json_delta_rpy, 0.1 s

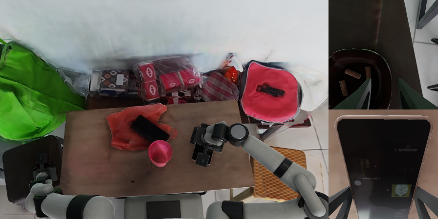R 342 -182 55, 6 -2 -100, 34 94 0, 79. L 306 580 -247, 46 16 -88, 17 -98 -9, 35. Camera 64 -9 1048, 40 -1 -92, -3 -100 -1

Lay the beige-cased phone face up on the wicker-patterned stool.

{"right": {"position": {"x": 3.5, "y": -12.7, "z": 2.4}, "rotation": {"roll": 0.1, "pitch": -0.1, "yaw": -0.8}, "grip": 0.70}, "left": {"position": {"x": -4.8, "y": -2.5, "z": 8.4}, "rotation": {"roll": -0.2, "pitch": 0.0, "yaw": 0.0}, "grip": 0.41}}
